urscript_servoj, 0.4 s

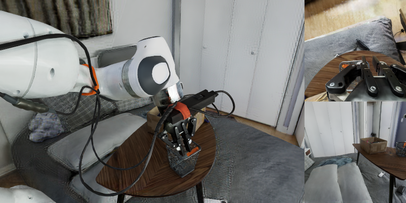R joints 2 -32 -9 -143 -25 115 -59, 393 -125 159, 4 -33 -94, -90 39 -17, 22. Camera -56 -337 581, 72 53 -46, 58 -81 -3
servoj([0.0397, -0.5625, -0.1603, -2.4979, -0.4406, 2.0113, -1.0384])
rq_move(191)

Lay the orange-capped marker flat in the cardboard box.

servoj([0.1204, -0.4994, -0.1982, -2.4715, -0.4941, 2.0833, -1.3475])
rq_move(192)
